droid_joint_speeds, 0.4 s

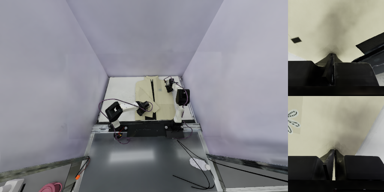R joints -1 122 88 -33 -2 -19, 464 -319 26, 39 4 -92, 30 -95 9, 0. L joints -58 99 57 -41 0 -14, 144 58 23, 7 -12 -99, -69 -72 4, 0. Camera -153 16 959, 51 0 -86, -1 -100 -1

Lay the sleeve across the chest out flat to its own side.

[-0.07, 0.01, 0.00, 0.01, 0.01, -0.03, 1.00, -0.05, 0.11, 0.12, 0.01, 0.00, -0.02, 1.00]
